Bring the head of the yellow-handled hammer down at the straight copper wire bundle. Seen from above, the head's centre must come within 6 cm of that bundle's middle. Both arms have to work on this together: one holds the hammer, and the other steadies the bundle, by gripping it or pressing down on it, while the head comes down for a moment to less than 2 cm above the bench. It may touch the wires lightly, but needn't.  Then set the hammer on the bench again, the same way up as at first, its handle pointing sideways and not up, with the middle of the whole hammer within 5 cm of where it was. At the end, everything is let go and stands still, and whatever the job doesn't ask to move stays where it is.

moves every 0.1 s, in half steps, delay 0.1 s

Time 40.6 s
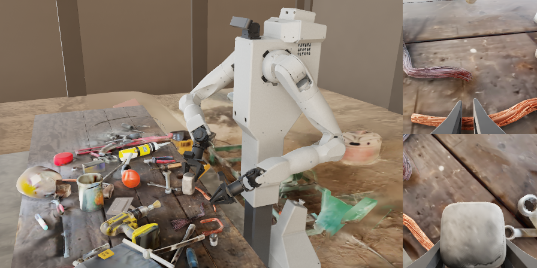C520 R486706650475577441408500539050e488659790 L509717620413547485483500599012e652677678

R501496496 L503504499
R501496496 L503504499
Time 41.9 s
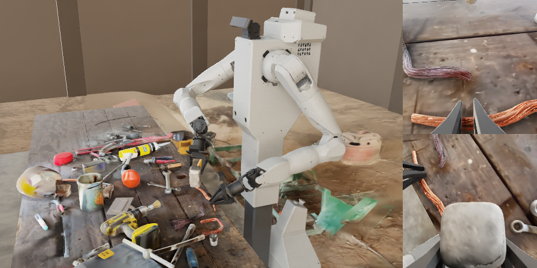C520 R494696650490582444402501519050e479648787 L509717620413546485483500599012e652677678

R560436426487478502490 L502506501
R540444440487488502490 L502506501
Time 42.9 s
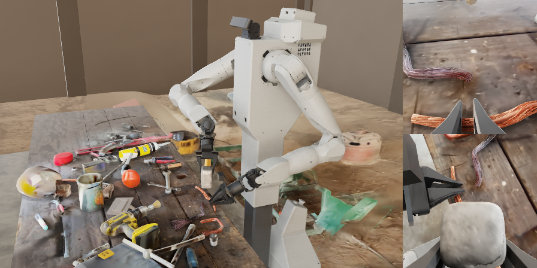C520 R505691640497580440400501507050e474641776 L508717619413546485483500599012e652677678

R493468485493502502490 L502506501
R499492496 L502504501
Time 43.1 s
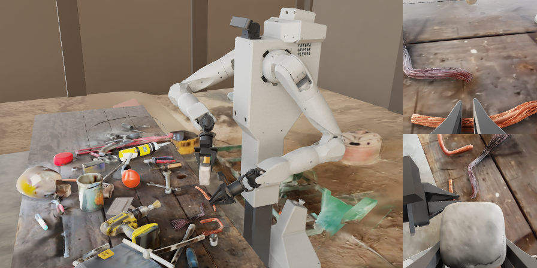C520 R503687638495578437400500508050e474640776 L508717619413546485483500599012e652677678

R508504503 L502504501
R508506503 L502506501
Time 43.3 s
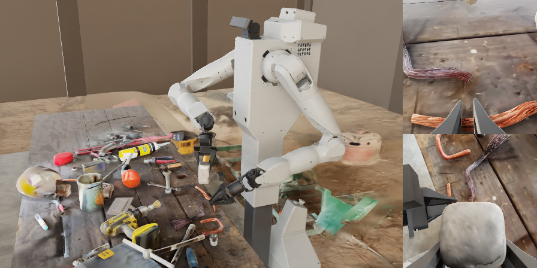C520 R503687638495578437400500508050e474640775 L508717619413546485483500599012e652677678

R504502501 L502506501
L502504501
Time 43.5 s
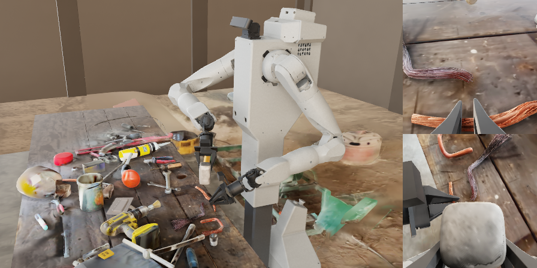C520 R504687638496578438400501508050e474641775 L508717619413546485483500599012e652677678

L502504501
R498512499 L502504501
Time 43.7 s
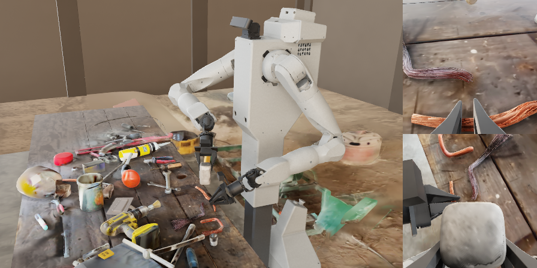C520 R504687638496578438400501508050e474641775 L508717619413546485483500599012e652677678

R498528499 L502504501
R498558499 L502504501
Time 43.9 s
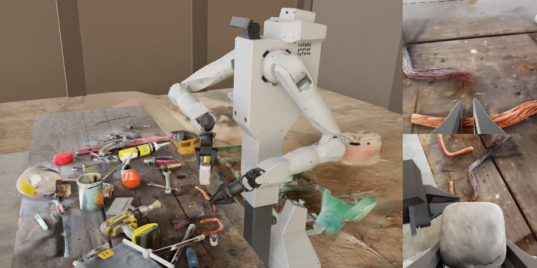C520 R504688638495578437400500507050e474641775 L508717619413546485483500599012e652677678

R499586502 L502504501
R501578503 L502504501
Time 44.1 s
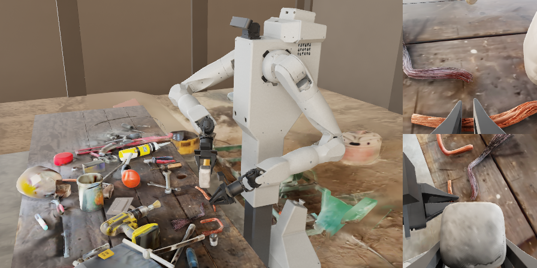C520 R503695638495577437400500507050e475643776 L508717619413546485483500599012e652677678

R503558503 L502506501
R501522496e516524503 L502504501
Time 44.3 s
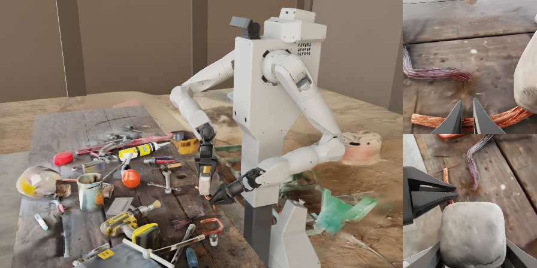C520 R504704640496579439400501507050e477645776 L508717619413546485483500599012e652677678

R497498490e512516502 L502504501
R496492492 L502504501
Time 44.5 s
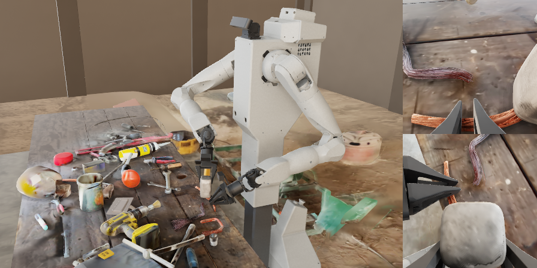C520 R504704639496578438400501507050e478646776 L508717619413546485483500599012e652677678

R497496497 L502506501
L502506501
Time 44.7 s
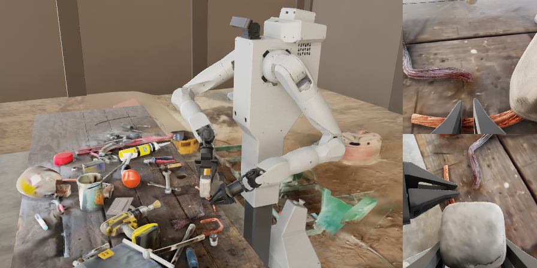C520 R504703639496578438400501507050e478647776 L508717619413546485483500599012e652677678

L502504501
L502504501
L502504501
R499488497 L502504501
R499478497 L502506501
R497454501500502500490 L502506501
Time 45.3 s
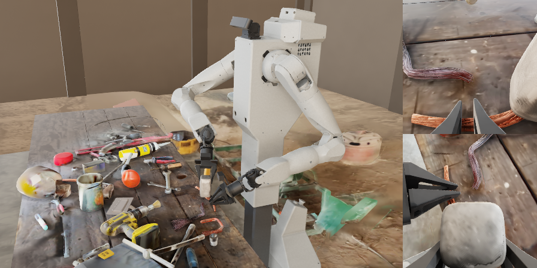C520 R504702638496578438400501508050e478647776 L508717619413546485483500599012e652677678

R493434502499504502490 L502506501
R465428520497516501490 L502498501
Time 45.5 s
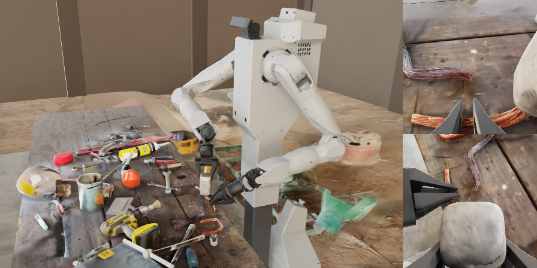C520 R504698638495579438400501509050e477646776 L508717619413546485483500599012e652677678

R436434537499526502490 L502492501
R409484559501532503490 L504476501
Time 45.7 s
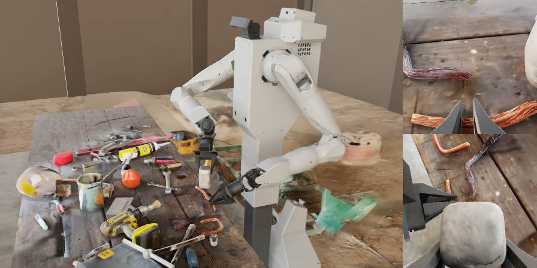C520 R501687639491577436401502517050e477645778 L508717619413547485483500598012e652677678

R399532570506534502490 L506462502
R427578561506532500490e512516551 L515446505499500502513
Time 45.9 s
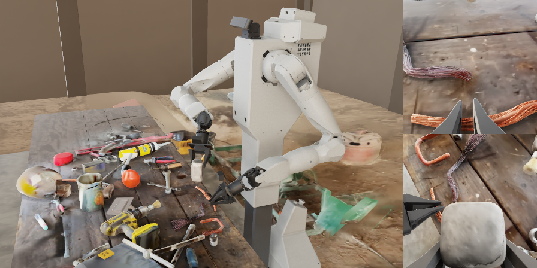C520 R490686644482576437404501529050e477646784 L509716620414549485483499598012e653677678

R463600544507526498490e522528529 L521436505499500504513
R498580516503510497490 L532438507498500506540
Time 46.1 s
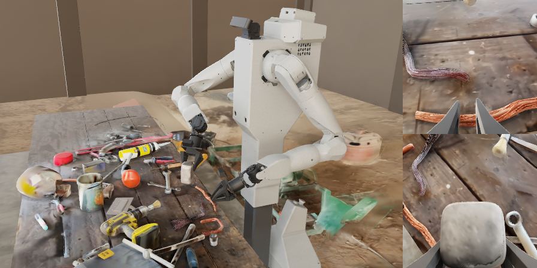C520 R482696650474577442408499540050e479648787 L511711620414549484482500598023e655676678

R518556502 L538448513499502504534
R515534495 L540458514501502503540
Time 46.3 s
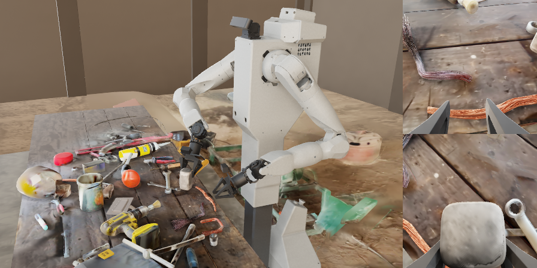C520 R485703651476579443408501540050e480650788 L515707621414548484482501598053e658673679

R500522494 L536464513501502503528
R494520500e515518501 L525472509499502504526
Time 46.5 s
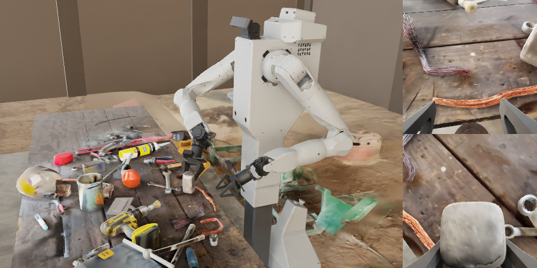C520 R486705649477578442408502539050e481651787 L519704621414548484482500598077e662671680

R497524503e517520506 L516476508499502504513
R504522506 L506480506501502504506e504496518
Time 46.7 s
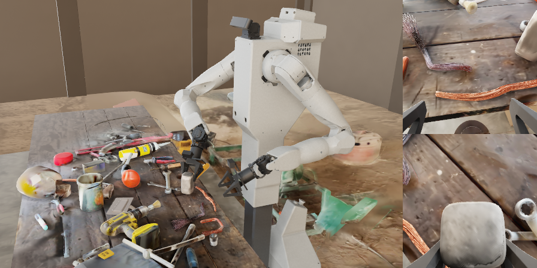C520 R484706649474577442409500541050e482652787 L521704622414549484482500598089e664670681

R509516505 L499482504e497502516
R509512505 L497486503
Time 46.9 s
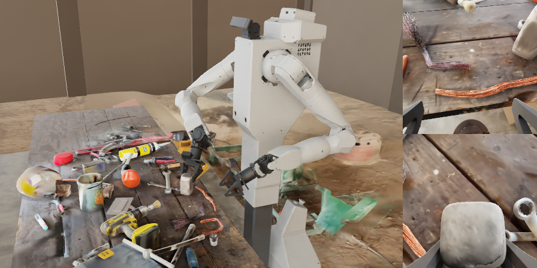C520 R484706649474577442409500541050e483653788 L522703622414549485483500598089e664669682

R509512505 L495486502
R509510505 L495486502
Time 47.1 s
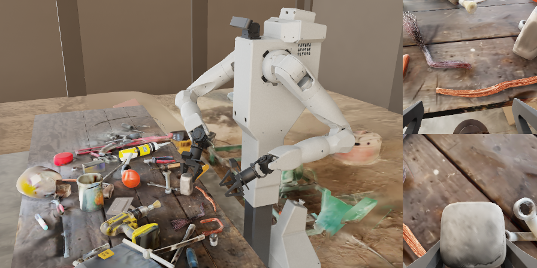C520 R484706649474577442409500541050e483653788 L522703622414549485482500598089e664670683

R509512505 L494486504
R509510505 L495488502
R509510505 L497492501
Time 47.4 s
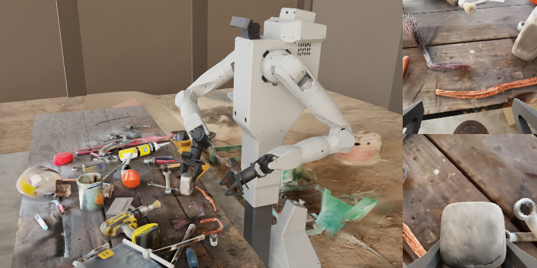C520 R484706649474577442408500540050e483653788 L521702622413548485483500599089e664670683

R507510505 L499496502
R507508505
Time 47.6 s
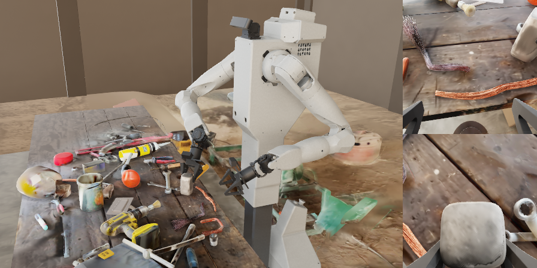C520 R484706649474577442408500540050e483653788 L521702622413547485483500599089e664670683

R507508505
R507506505503498499522
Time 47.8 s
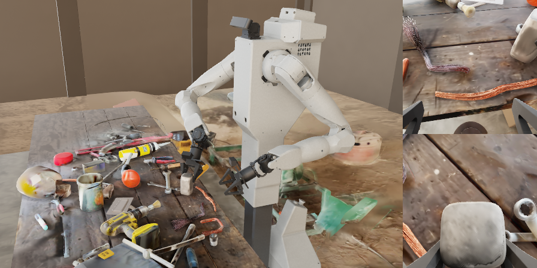C520 R484706649474577442408500540050e483653788 L521702622413547485483500599089e664670683

R507506505503498499522
R507504505501498498521
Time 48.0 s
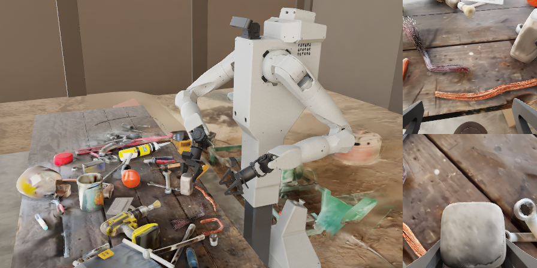C520 R485703648475576440408501539067e482653787 L521702622413547485483500599089e664670683

R498522516
R500522525506502500507
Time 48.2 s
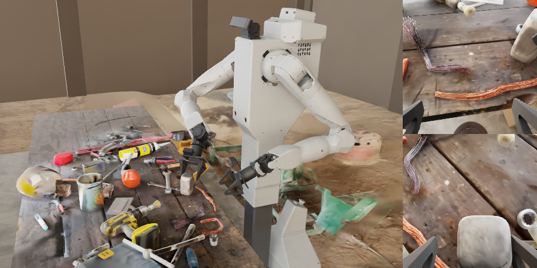C520 R486701646476575438407501538071e482652786 L521702622413547485483500599089e664670683

R500516530506502500506
R504500544507502498517
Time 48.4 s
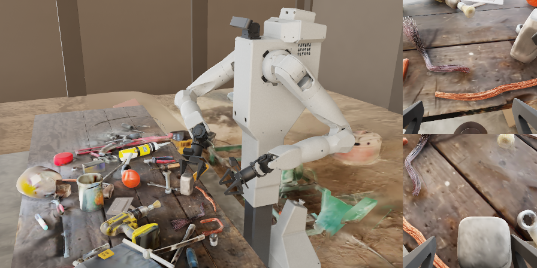C520 R486701646475575438407501538074e482652787 L521701622413547485483500599089e664670683

R508484556507502498514
R509466565508502501508
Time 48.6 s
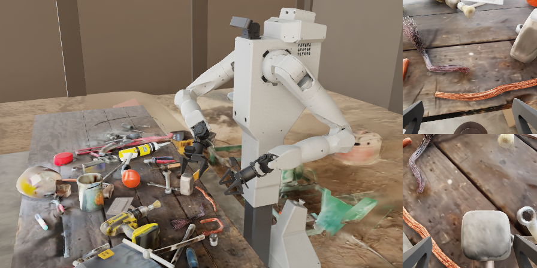C520 R487698649476575438407502538085e482652789 L521701622413547485483500599089e664670683

R510456567508502501500
R511458559507502498500
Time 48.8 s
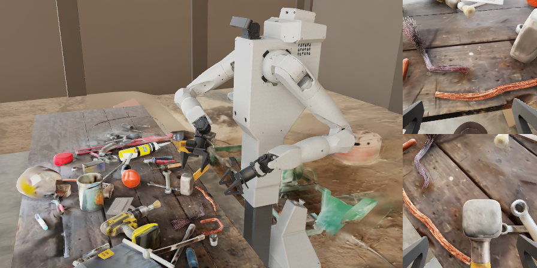C520 R490691654476575439408501538088e481650794 L521701622413547485483500599089e664670683

R505462551506502500500
R501482540506502500500
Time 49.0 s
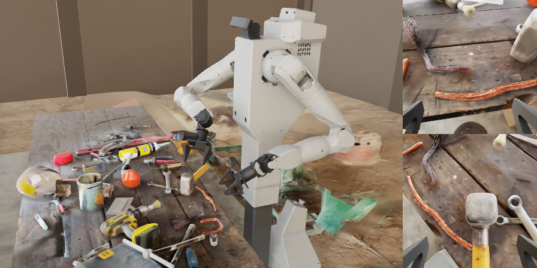C520 R491684658475575438408501539088e480649796 L521701622413547485483500599089e664670683

R499498534507502498500
R497512527507502498500e489480513
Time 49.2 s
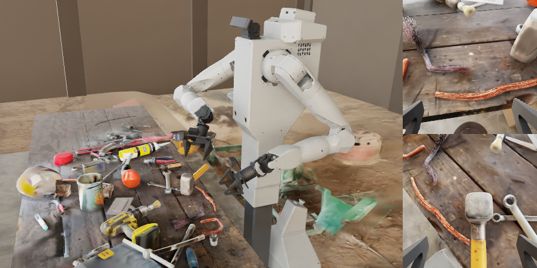C520 R492681659476575438408502539089e480648797 L521701622413547485483500599089e664670683

R493520521506502500500e488482511
R490520518506502500500
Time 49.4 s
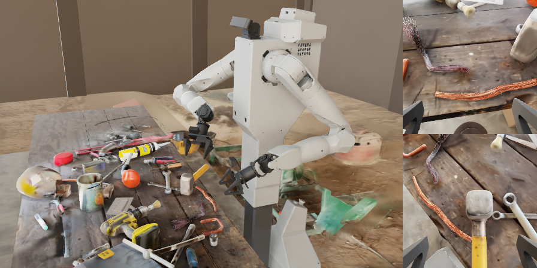C520 R492681660476575439408501538089e478646798 L521701622413547485483500599089e664670683

R490520516506502500500
R494526517507502498500
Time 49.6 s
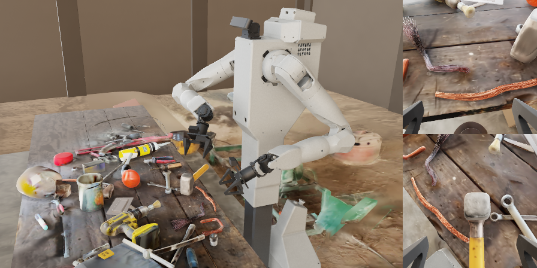C520 R491680660475575438408501538089e478645798 L521701622413547485483500599089e664670683

R494526517507502498500
R497520516
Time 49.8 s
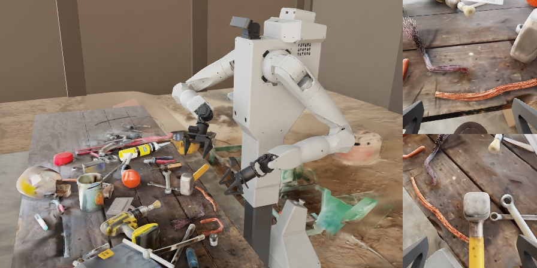C520 R491681660475575439408501539089e478645798 L521701622413547485483500599089e664670683

R499514510
R499508504
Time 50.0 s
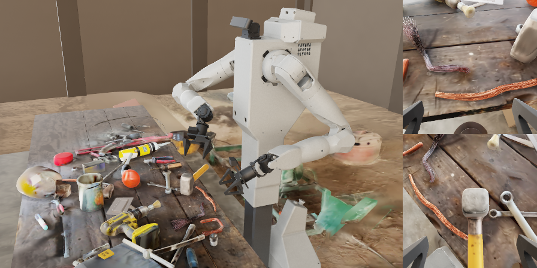C520 R491682661475576440408501539089e478645799 L521701622413547485483500599089e664670683

hold
hold
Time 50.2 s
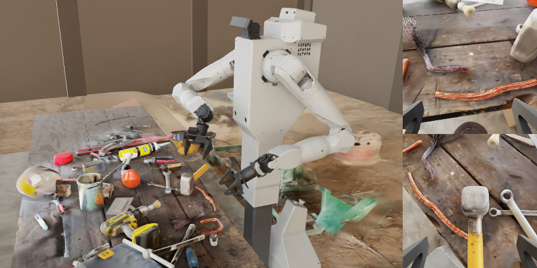C520 R491682661475576440408501539089e478645799 L521701622413547485483500599089e664670683

hold
hold
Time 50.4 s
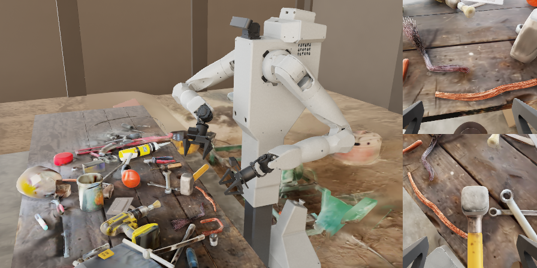C520 R491682661475576440408501539089e478645799 L521701622413547485483500599089e664670683

hold
hold
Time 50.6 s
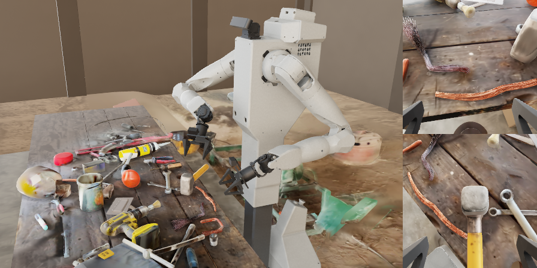C520 R491682661475576440408501539089e478645799 L521701622413547485483500599089e664670683

hold
hold
